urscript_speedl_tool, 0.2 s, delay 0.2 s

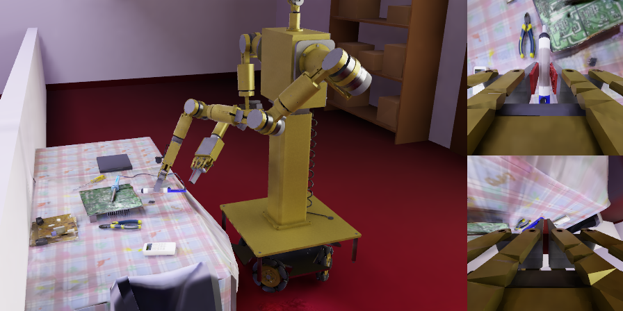R -164 763 1804, -41 61 -67, 75 -18 -63, 0. L -304 778 1767, -40 90 -19, -8 17 98, 18. Base. Camera 907, 0 34 94, 100 0 0

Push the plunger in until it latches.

speedl(in_tool([-0.006, 0.011, 0.019, -0.04, -0.06, -0.14]), a=5) # right
rq_move(255) # right
speedl(in_tool([0.000, 0.000, 0.000, 0.00, 0.00, 0.00]), a=5) # left
rq_move(255) # left
set_base([0.000, 0.000, 0.00])
